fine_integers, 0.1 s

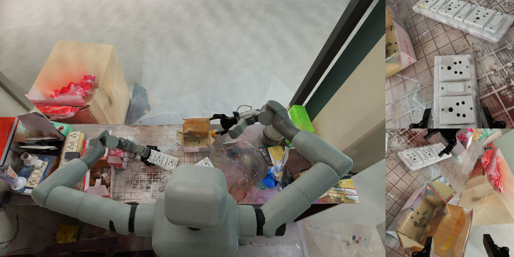R 460 -88 220, 10 82 -57, 61 40 68, 69. L 355 215 61, -3 -70 -71, -91 31 -27, 69. Camera -122 2 1182, 51 2 -86, 2 -100 0
46011,-8838,21966,-8995,-24427,-13305,6928,35492,21506,6064,13838,-21579,8614,6942

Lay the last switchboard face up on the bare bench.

46405,-9162,22145,-10370,-24020,-12083,6979,35743,22683,9174,13810,-21595,8745,7002
